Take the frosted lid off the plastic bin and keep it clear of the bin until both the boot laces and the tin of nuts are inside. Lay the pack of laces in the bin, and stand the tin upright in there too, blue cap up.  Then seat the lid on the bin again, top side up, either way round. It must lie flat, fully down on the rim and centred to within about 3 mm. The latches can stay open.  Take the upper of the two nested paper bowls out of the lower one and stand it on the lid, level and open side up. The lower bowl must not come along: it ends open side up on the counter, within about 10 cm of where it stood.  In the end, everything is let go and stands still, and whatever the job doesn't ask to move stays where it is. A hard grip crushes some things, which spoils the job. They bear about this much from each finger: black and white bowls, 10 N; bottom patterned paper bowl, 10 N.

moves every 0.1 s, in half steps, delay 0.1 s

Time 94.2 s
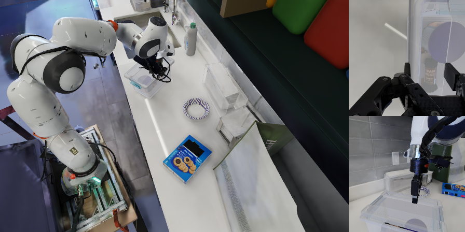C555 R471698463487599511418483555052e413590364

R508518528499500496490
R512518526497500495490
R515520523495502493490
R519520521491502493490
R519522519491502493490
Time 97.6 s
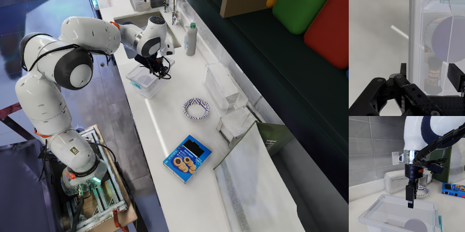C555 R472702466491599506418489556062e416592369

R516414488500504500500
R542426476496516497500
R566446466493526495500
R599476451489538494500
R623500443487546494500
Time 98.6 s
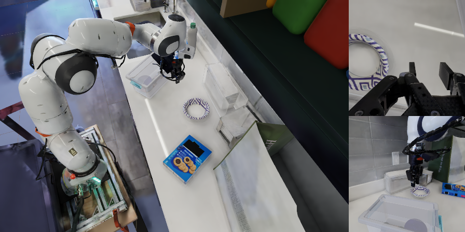C555 R505698448500600496451503587031e423595370

R625582475487552492491
R604582484491538493500
R585582487495526493500
R560566493499514496500
R541552498500508498500
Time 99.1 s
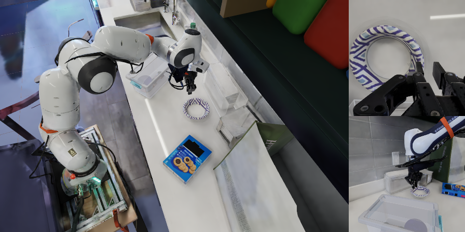C555 R521713441502599489473511596022e433602376

R528526504
R519510507
R515500510
R513496510
R511498508
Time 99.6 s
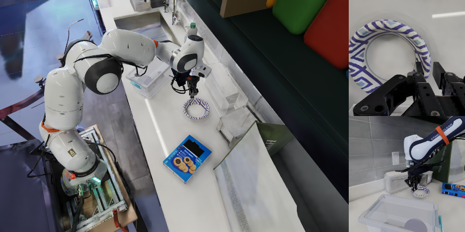C555 R524716441502599489474511596022e436605378

R511500508
R509502506
R507502505
R503504505
R501502504
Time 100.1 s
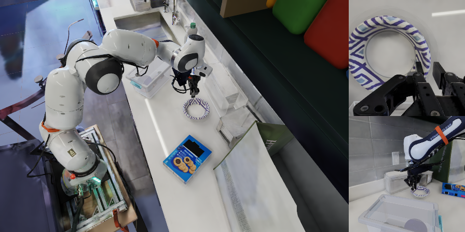C555 R525716441503599489475511596022e436605379

R497502504
R497500504
R496498501
hold
hold
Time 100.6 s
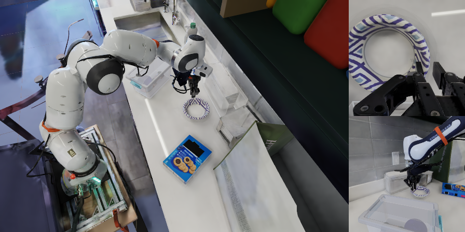C555 R525716442502599490475511596022e437606379

hold
R500512500
R504526503
R504532503
R504534503
R502530500
R500524502
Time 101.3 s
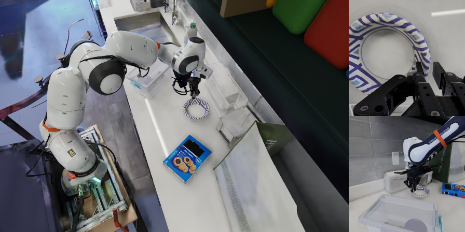C555 R526721442502599490475511596022e438607380

R500518502
R498516502
R498512500
R498510500
R498506500
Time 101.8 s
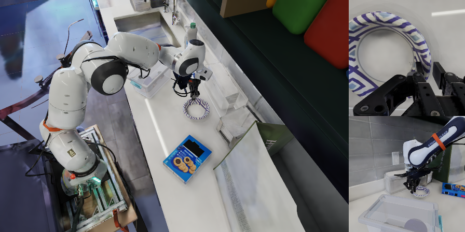C555 R526723442503599490474511596022e439608380

R498504500
R498504500
R498504500
R498504500
R498504500
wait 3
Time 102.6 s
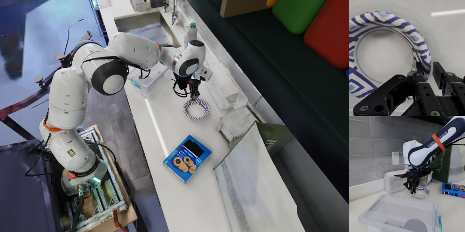C555 R526724442502599490475510596022e439608381

hold
hold
R498498498500500500489
R498498498500500500489
R498498498500500500492
hold
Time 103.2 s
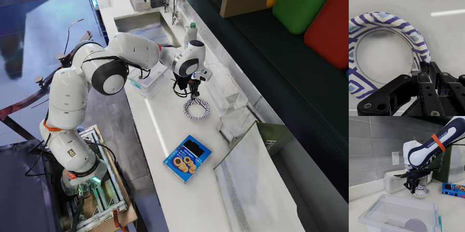C555 R526724442502599490475510596011e439608380

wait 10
R498484500
R498470500
R498454500
R498442498
R495446495
R495452495
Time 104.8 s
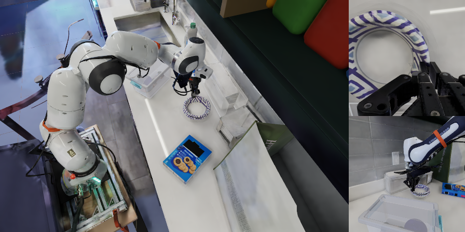C555 R526717443503600491475509596011e437606379

R495470495
R496484497
R498494498
hold
hold
